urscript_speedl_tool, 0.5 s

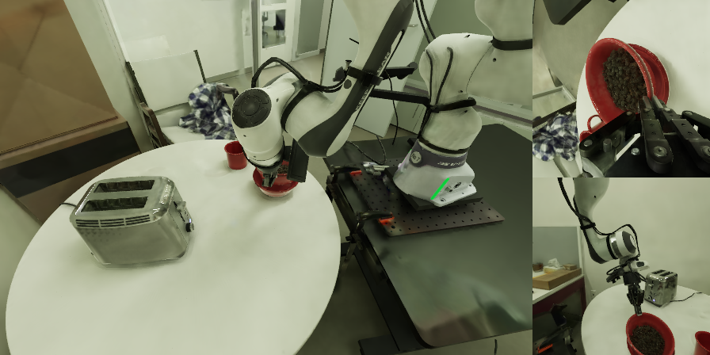R 23 458 533, 15 85 50, -19 52 -83, 5. Camera 584, 0 66 75, 100 0 0

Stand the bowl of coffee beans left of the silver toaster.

speedl(in_tool([-0.001, -0.019, -0.025, 0.22, 0.00, 0.00]), a=5)
rq_move(255)
